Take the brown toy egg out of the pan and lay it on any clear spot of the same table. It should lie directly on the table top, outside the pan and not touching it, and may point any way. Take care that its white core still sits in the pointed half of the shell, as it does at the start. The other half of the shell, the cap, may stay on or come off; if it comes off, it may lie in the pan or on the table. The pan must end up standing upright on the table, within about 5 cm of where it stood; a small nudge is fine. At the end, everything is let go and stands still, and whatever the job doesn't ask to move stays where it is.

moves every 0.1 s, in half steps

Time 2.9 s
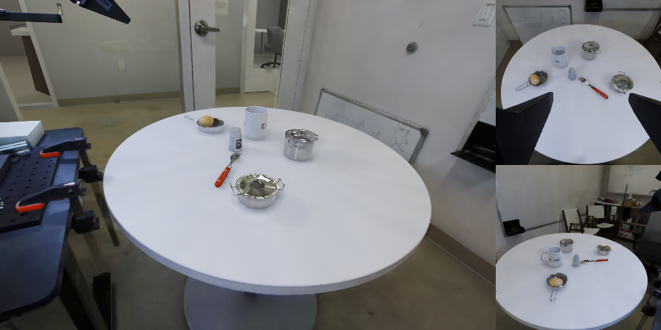C531 R443506393569564533543501410086

R504516519498496501495
R509530538497492502495
R515554567496486505494
R521568583496482508500
R522578594496480508494
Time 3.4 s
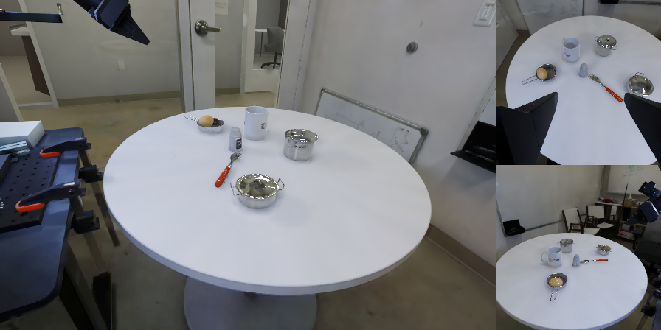C531 R446518407562568538552500415075

R523578596496480508500
R523580596496478508494
R525578595496478508500
R525578595495478506493
R525580595495480506500
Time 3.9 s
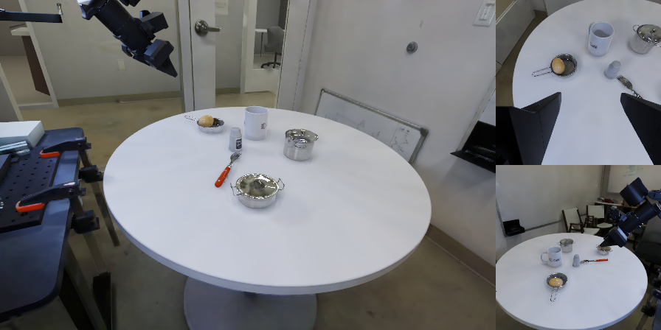C531 R452539430549575545567501425065

R525580595496478508494
R525582595496478508500
R523582593496478508494
R527580591496480508500
R526582589496480508495
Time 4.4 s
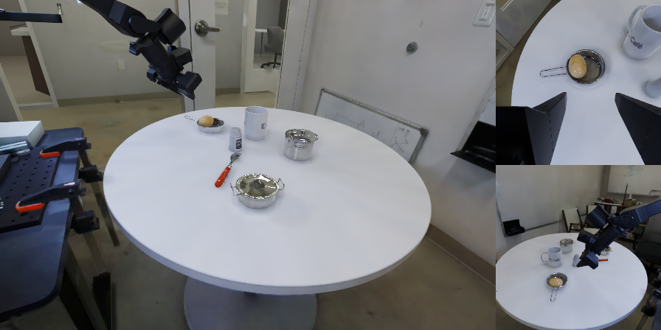C531 R458561453534580549579504439055

R527584584495480506500
R522568563496482505500
R518550546498486504500
R510522522501494502500
R504504509
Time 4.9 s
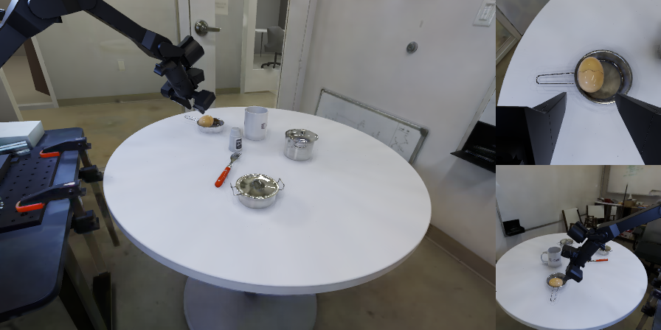C531 R461576465525583550585506448055

hold
R501496502
hold
R501496502
hold
R501496502
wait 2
R508510512
R518516526
R523526537499500503500
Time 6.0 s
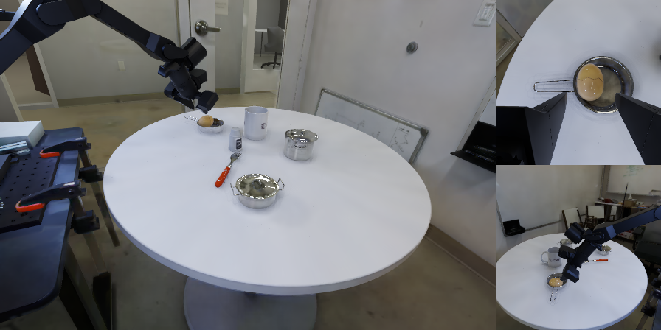C531 R464577468525582551585506448055

R526532541
R525538536
R525544529
R522540511
R518534497
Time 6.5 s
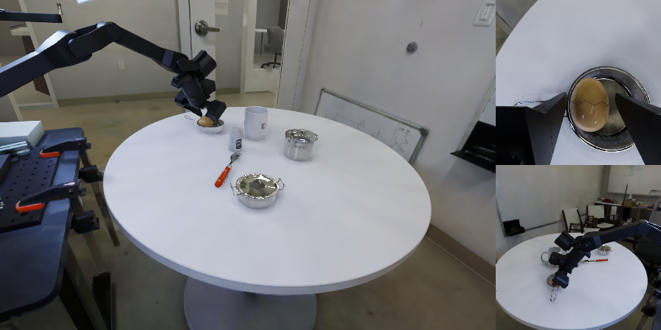C531 R470587475524583551585507448055

R513524491500502500495
R510514493500500500495
R505514494
R503516493
R501514494498500501488
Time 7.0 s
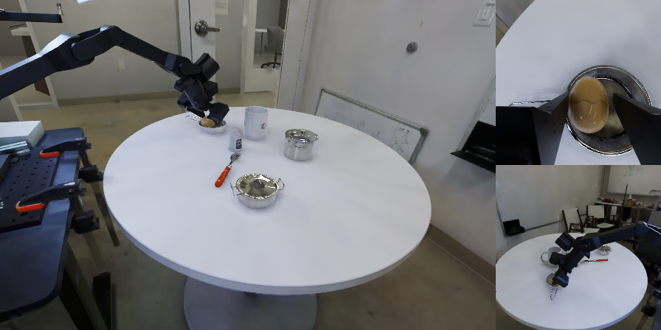C531 R472587475525581553585508448046

R498514494497500502488
R498514494497502502495
R498514494
R498514494
R498514494
R496498491498500501506
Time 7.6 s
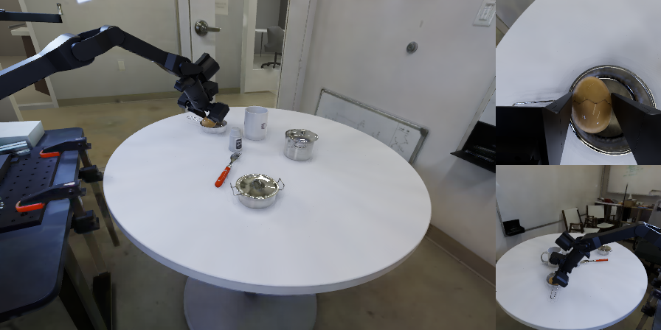C531 R472587474525582552585508448041

R494484487
R478466476
R463448472
R455456473
R456474475
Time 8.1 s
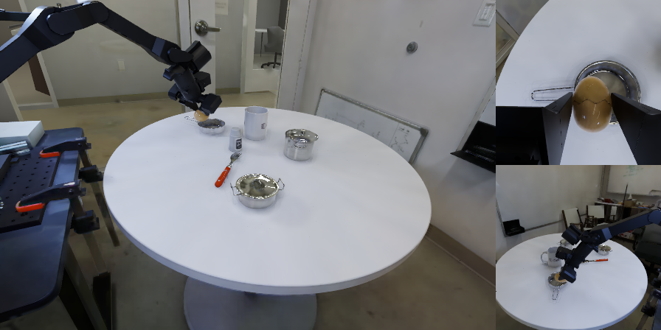C531 R465578468525582551585507447041

R474494484
R491500494
hold
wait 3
R480500489
R462498480
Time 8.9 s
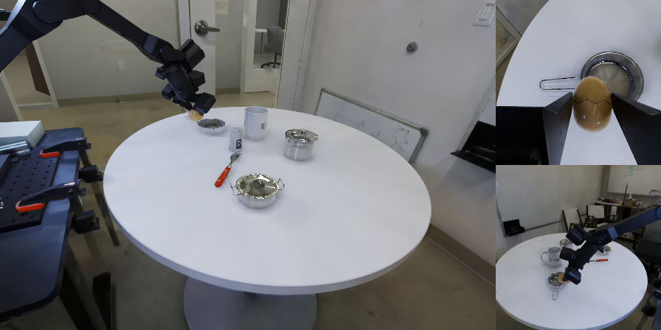C531 R460578466525582551585507447041

R437512468
R420522465
R431544470
R449556479
R475550488
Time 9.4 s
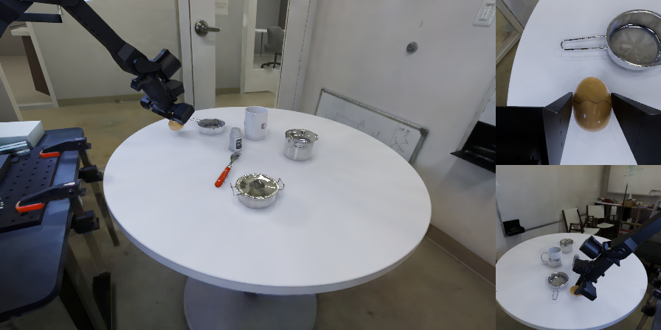C531 R445586459525582551585507447041

R489540495
R498526501
R498518501
R498516497
R497514495
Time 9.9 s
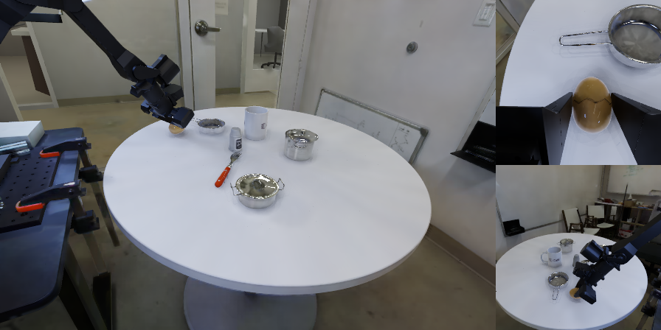C531 R446588460526581553585507447041

R495514493
R494514495
R494514495
R494516495
R494514495
R494514495
R494514495495500503520
R495512496497500502520
R497512495497500502512
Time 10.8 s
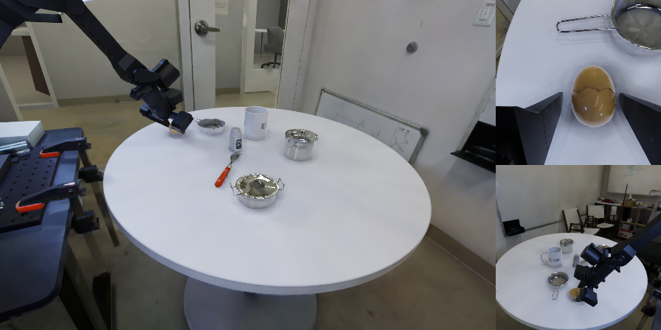C531 R444591458525583550585507447063

R501496502
R501496502
hold
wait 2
R496478491
R492458481
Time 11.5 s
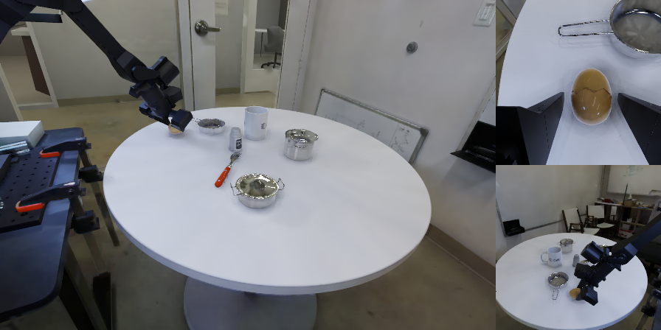C531 R444588457525583550585507447061

R487432475500500500505
R487418475500500500505
R490424482500500500505
R494436487
R495468493
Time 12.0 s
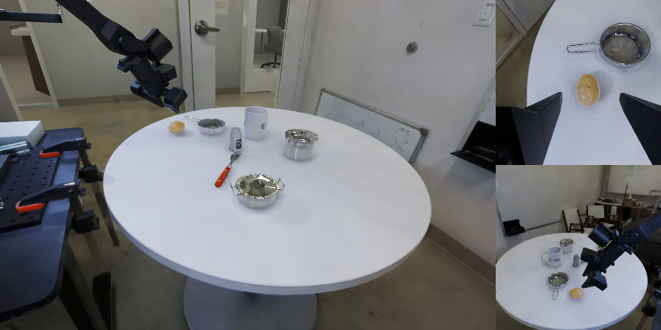C531 R442571453525582551585507447065

R499490498
hold
hold
hold
hold
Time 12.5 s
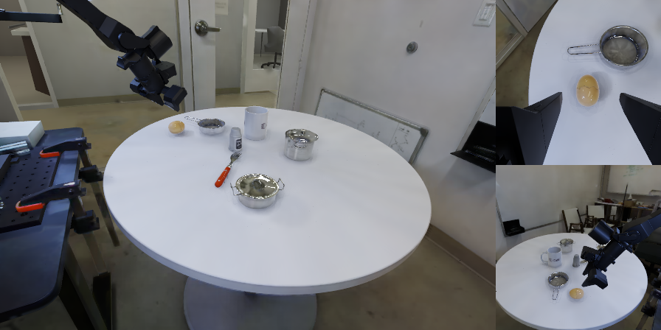C531 R442570453525582551585507447065

hold
hold
hold
hold
hold
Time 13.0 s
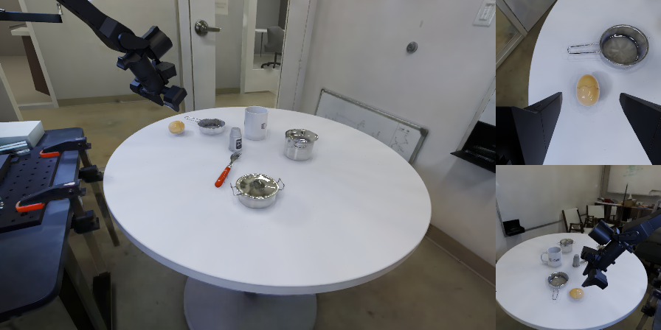C531 R442570453525583551585507447065

hold
hold
hold
hold
hold
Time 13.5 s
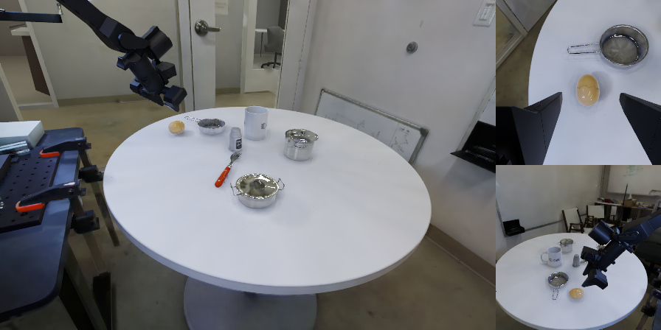C531 R442570453525583551585507447065

done
